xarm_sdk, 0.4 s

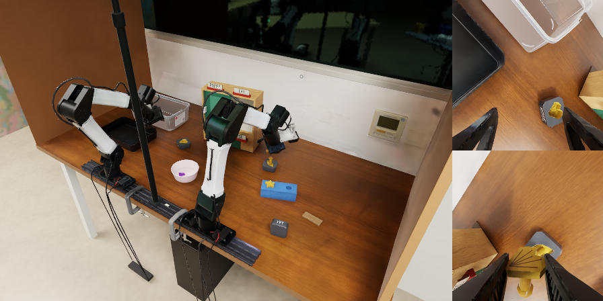R 455 -274 123, 57 8 -82, -54 -71 -45, 38. L 310 287 138, 62 18 -76, 66 -64 39, 67. Camera -598 -742 901, 67 47 -57, 57 -82 -1
right.set_servo_cartesian([455.2, -274.4, 122.8, -151.0, -21.2, -48.8])
right.set_gripper_position(352)
left.set_servo_cartesian([310.1, 286.7, 138.0, 152.9, -31.3, 60.5])
left.set_gripper_position(613)

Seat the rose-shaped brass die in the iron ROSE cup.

right.set_servo_cartesian([436.5, -214.5, 142.5, -136.5, -15.7, -59.1])
right.set_gripper_position(0)
left.set_servo_cartesian([315.6, 245.8, 133.0, 145.5, -19.6, 55.1])
left.set_gripper_position(602)
